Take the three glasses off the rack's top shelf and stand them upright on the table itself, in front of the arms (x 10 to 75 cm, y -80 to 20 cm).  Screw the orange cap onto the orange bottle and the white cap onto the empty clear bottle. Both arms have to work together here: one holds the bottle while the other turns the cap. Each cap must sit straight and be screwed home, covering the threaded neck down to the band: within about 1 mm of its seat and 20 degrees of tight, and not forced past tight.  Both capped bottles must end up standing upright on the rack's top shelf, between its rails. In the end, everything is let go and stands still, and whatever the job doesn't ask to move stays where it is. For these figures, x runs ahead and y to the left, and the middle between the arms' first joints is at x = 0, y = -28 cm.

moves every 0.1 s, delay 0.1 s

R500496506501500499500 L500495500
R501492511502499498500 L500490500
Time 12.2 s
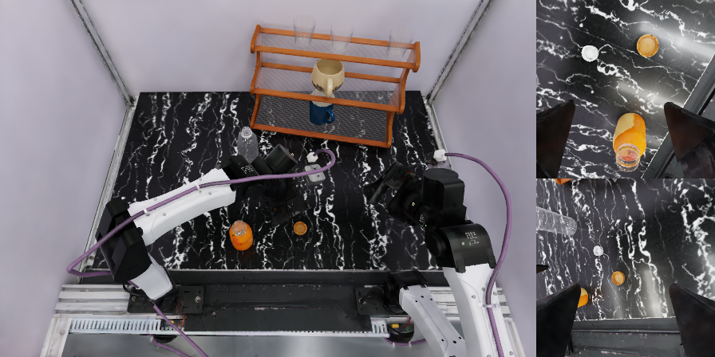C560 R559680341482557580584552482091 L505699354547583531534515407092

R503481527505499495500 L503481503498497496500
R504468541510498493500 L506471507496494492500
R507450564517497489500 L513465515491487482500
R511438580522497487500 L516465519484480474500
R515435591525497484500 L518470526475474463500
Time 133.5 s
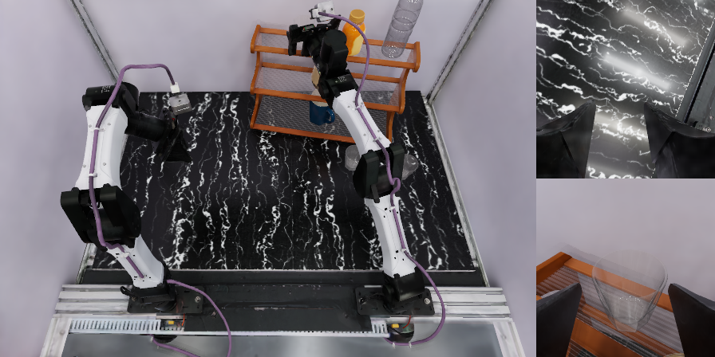C560 R520659467468484593595497532089 L444680380574564519540481410051

R500506501
R500505501
R500503500
R500503500
R500503500
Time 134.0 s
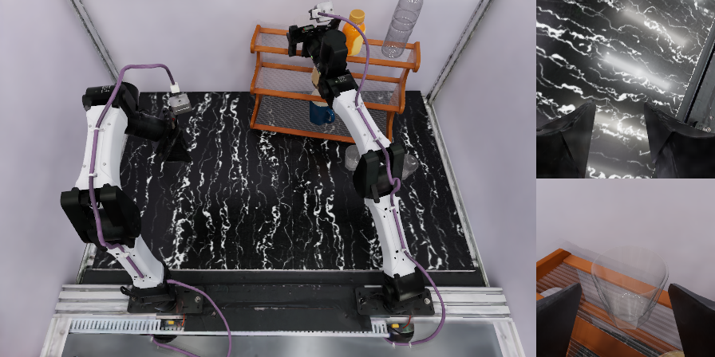C560 R520660467468485593595497532089 L444680380574564519540481410051

R500503500
hold
R500496499
R500493499
R500493499
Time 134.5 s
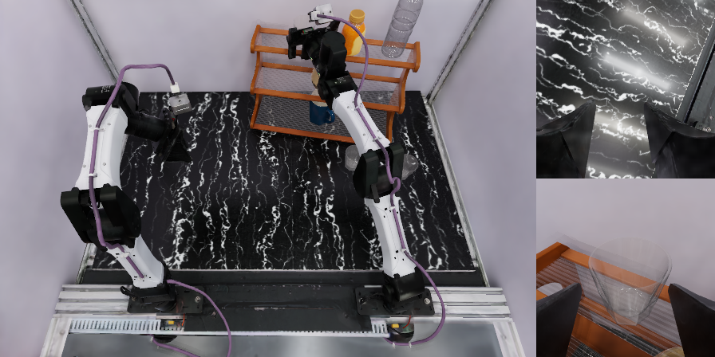C560 R519662468467487594595497532089 L444680380574564519540481410051

R500493499
R500493499501500501460
R500493499501500501460
R501493499501500501460
R501493499501500501473
R500494499501500501473
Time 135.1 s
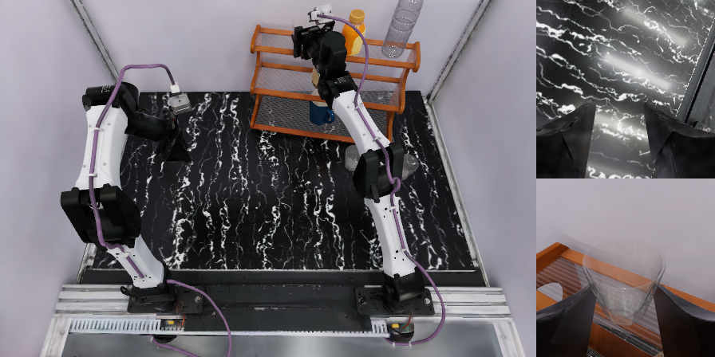C560 R520662468468487594595497532058 L444680380574564519540481410051

R500493499501500501473
R501491499502500501490
R502488499503500501490
R504483498505501502490
R506477497507501502490
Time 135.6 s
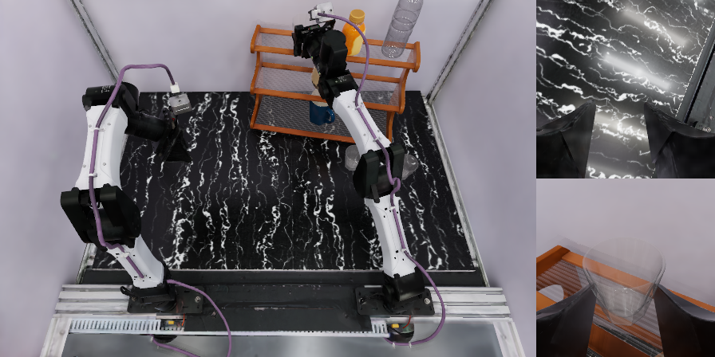C560 R520661467468486594595497532058 L444680380574564519540481410051

R509465495511501504490
R513454492514501505490
R516448489515502505490
R517446485515502505490
R518446478513502504490
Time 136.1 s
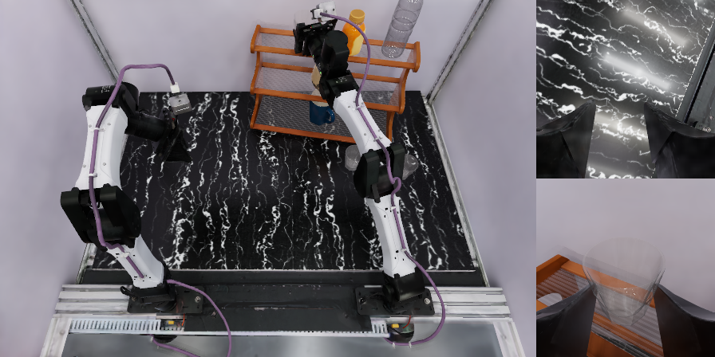C560 R521658468469481593595497531058 L444680380574564519540481410051

R516442472513501504490
R517443464512501504490
R517444460513501504490
R519452455511501504490
R521457452511501503490
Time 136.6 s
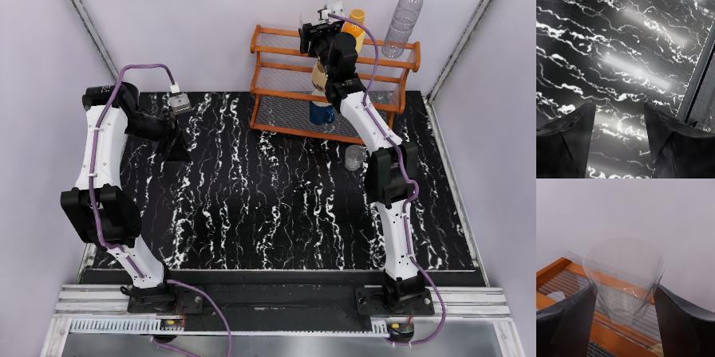C560 R525652459469477592595497531058 L444680380574564519540481410051

R519466448510500503490
R517471446509500503490
R504483450508498503490
R491493455507495503490
R470509464505492502490
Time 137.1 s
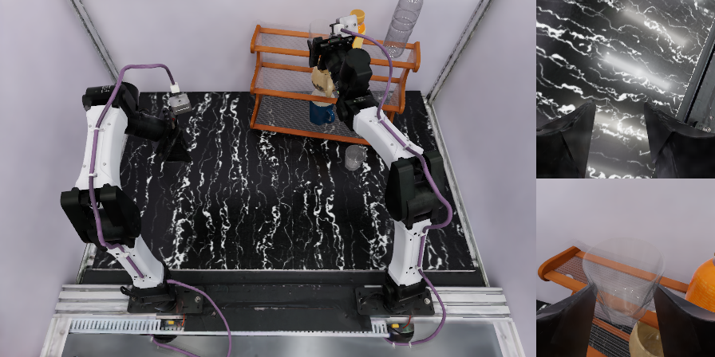C560 R529651445469476592595497531058 L444680380574564519540481410051

R452526471502490501490
R439539475500488501490
R436548478500487500490
R444563482499489500490
R451580485497491499490
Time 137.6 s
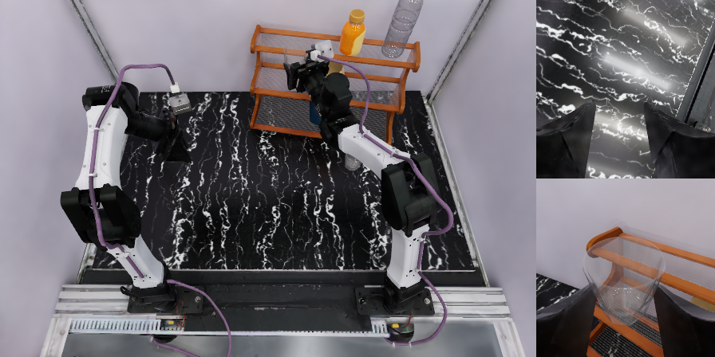C560 R508664434456477587590497544058 L444680380574564519540481410051

R459590481496492499490
R464588477498492499490
R470580469500492500490
R473573465502492502490
R478566461503493502490
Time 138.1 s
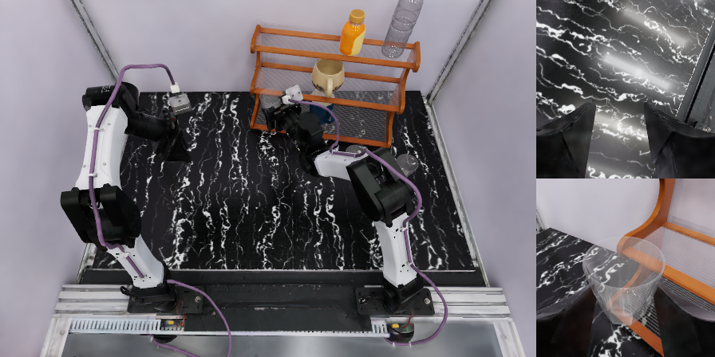C560 R494702425446489584584497554058 L444680380574564519540481410051

R481562461504493503490
R488555465504494503490
R493548471504496503490
R498537479505497503490
R501529485505498504490
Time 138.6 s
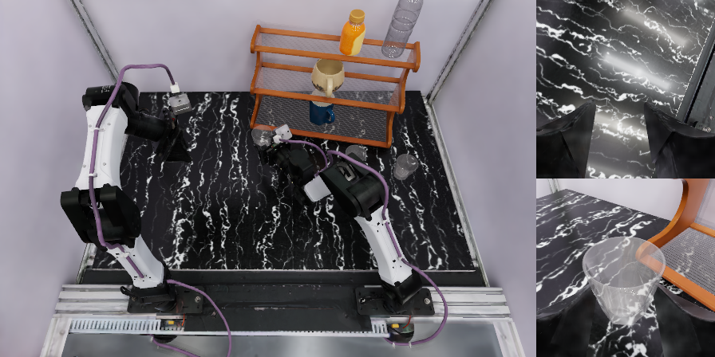C560 R489728414441492580580497559058 L444680380574564519540481410051

R502519489505499504490
R502513491504499503490
R501505492504499503490
R500500493504499503490
R500499494503499502490
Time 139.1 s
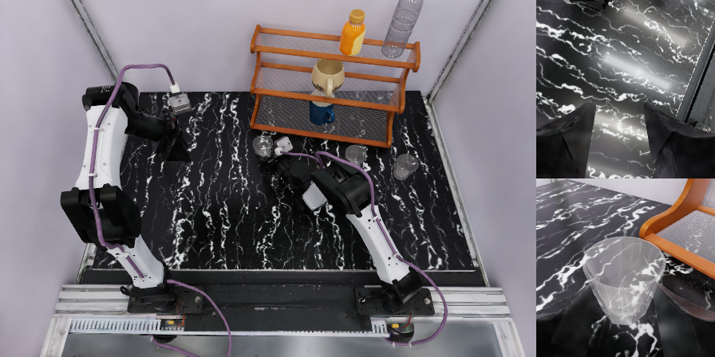C560 R489735413441490580580497560058 L444680380574564519540481410051

R499499494503499502490
R499498494
R499498494
R499499494
R499499494
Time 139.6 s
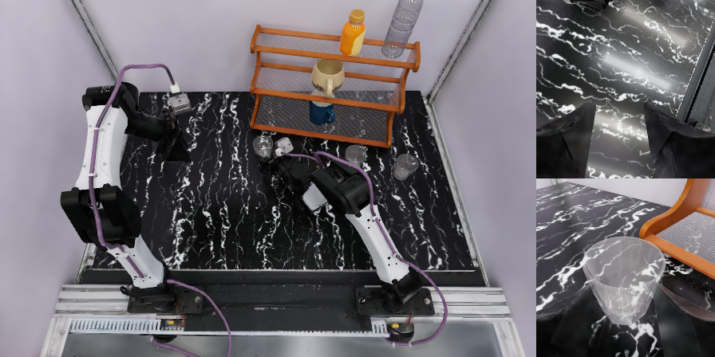C560 R489735413441488580580497559058 L444680380574564519540481410051

R499500494
R500501495
R501500496
R502500497
R502499498
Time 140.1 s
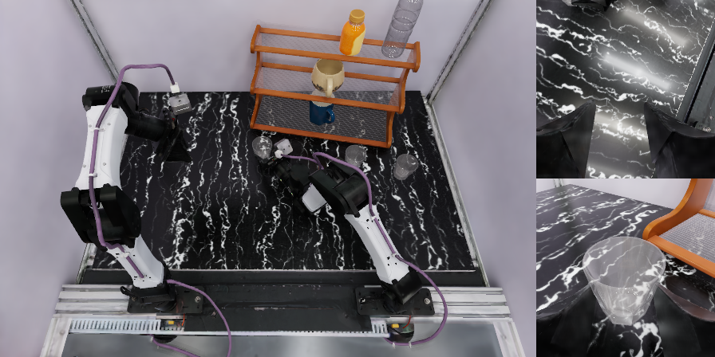C560 R489735412440487579580497560058 L444680380574564519540481410051

R501498499
R501498500
R500498500
R500498500
R500498500
R500498500
R500498500
R500498500
R501498500500500501533
R500497500500500501533
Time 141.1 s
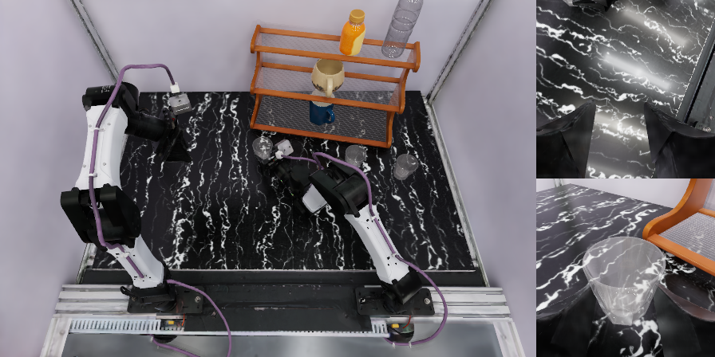C560 R489735412440487579580497560058 L444680380574564519540481410051

R500498500500500500530
hold
R500502500
R500503500
R500503500
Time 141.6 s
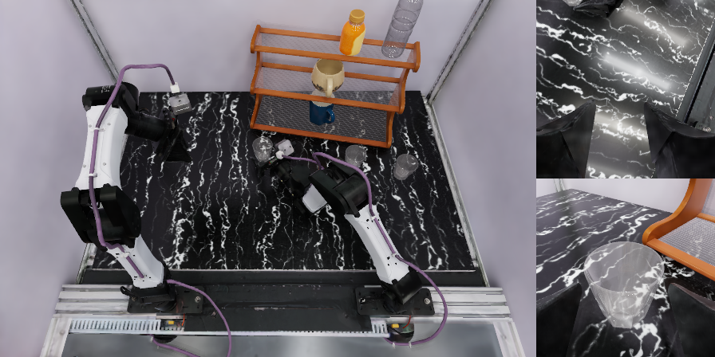C560 R489734412440485579580497560089 L444680380574564519540481410051

R501500500
R501496499
R502487497
R503475496
R504460495
R505449494
R505454494
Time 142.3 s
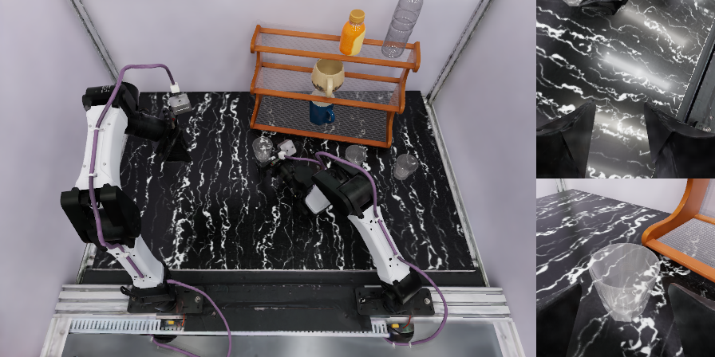C560 R491729409440484579580497560089 L444680380574564519540481410051

R505467494496500497500
R504487496494500496500
R503501497492500494500
R502510499492500494500
R501513501492500494500
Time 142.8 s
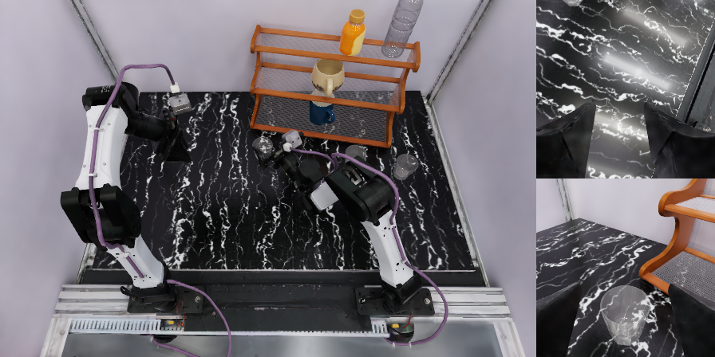C560 R492714407441479578580497560089 L444680380574564519540481410051

R500510502493500495500
R500508502493500495500
R500508501493500495500
R500507501494500496500
R500506501495500496500
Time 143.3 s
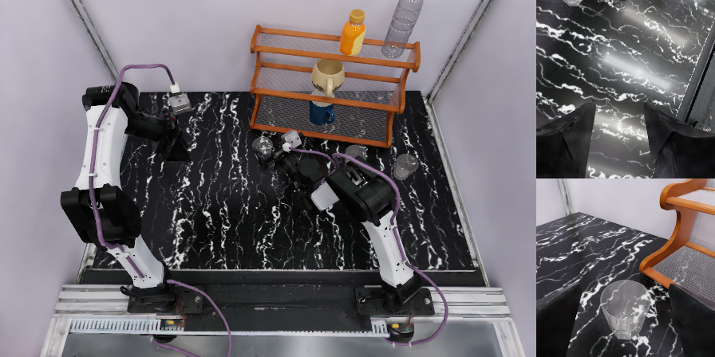C560 R492714407440481578580497560089 L444680380574564519540481410051

R500509501495500497500
R500513501495500496500
R500512500496500497500
R500508500497500498500
R500503500
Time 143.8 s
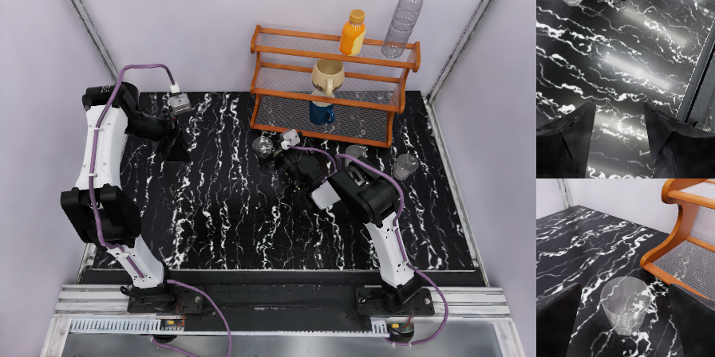C560 R492716407440486579580497561089 L444680380574564519540481410051

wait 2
R500498500
R500497500
R500497500
R500497500
R500497500
R500498500
R500498501
R500498500
R500498500
R500498500
R501498501
R501498501
hold
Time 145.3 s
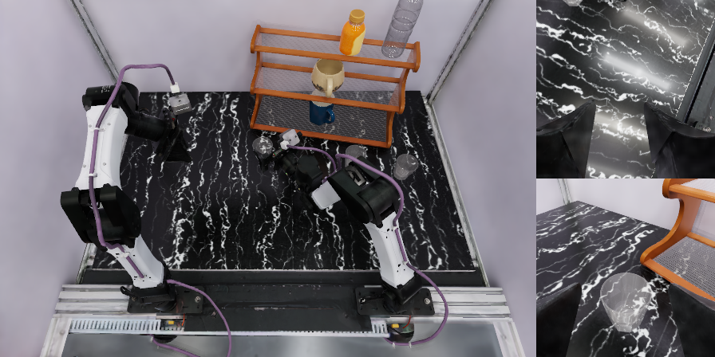C560 R492716407440487579579497561089 L444680380574564519540481410051

hold
hold
hold
hold
hold
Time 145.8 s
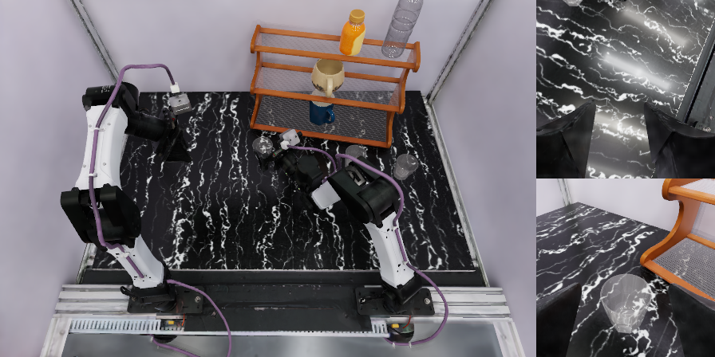C560 R492716407440487579580497561089 L444680380574564519540481410051

done
